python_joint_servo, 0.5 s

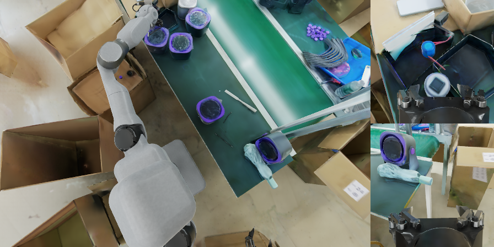R joints -133 52 110 123 49 -34 -53, 291 -445 161, 74 31 -60, 38 -92 -1, 88. L joints 133 12 -77 -46 -142 36 -35, 413 890 51, 23 47 -85, 91 -42 1, 76. Camera 134 -4 1133, 11 19 -97, 87 -50 0
right.servo_j([-2.315, 0.915, 1.914, 2.140, 0.862, -0.597, -0.921])
right.gripper.move(0.088)
left.servo_j([2.313, 0.211, -1.351, -0.809, -2.487, 0.631, -0.618])
left.gripper.move(0.076)

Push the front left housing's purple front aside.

left.servo_j([2.277, 0.218, -1.289, -0.811, -2.505, 0.631, -0.611])
